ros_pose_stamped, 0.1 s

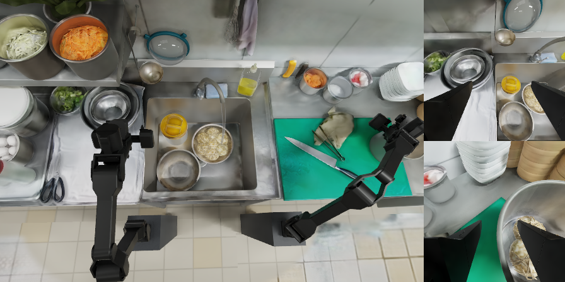R 410 -758 454, 55 -51 -66, -68 -74 0, 52. L 355 317 606, 79 2 -62, 1 -100 -2, 86. Camera 57 77 1403, 30 -6 -95, -2 -100 5
right_pose: {position: {x: 0.4101, y: -0.7580, z: 0.4535}, orientation: {x: 0.850, y: -0.331, z: 0.382, w: 0.149}}
right_gripper: {position: 0.0515}
left_pose: {position: {x: 0.3550, y: 0.3168, z: 0.6059}, orientation: {x: -0.899, y: 0.001, z: -0.438, w: 0.010}}
left_gripper: {position: 0.0860}

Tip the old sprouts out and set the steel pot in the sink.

right_pose: {position: {x: 0.4111, y: -0.7589, z: 0.4503}, orientation: {x: 0.850, y: -0.334, z: 0.380, w: 0.148}}
right_gripper: {position: 0.0057}
